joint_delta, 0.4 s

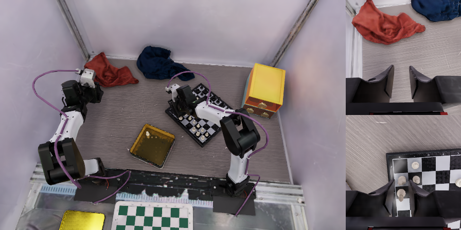R joints 36 108 69 -11 -4 -6, 362 -24 50, 46 44 -77, 69 -72 0, 30. L joints 18 71 42 3 24 12, 372 362 166, 90 -13 -41, -15 -99 0, 32. Camera -195 -34 991, 49 3 -87, 8 -100 1

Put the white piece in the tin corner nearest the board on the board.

R516462572372504503501 L500500500500500500499
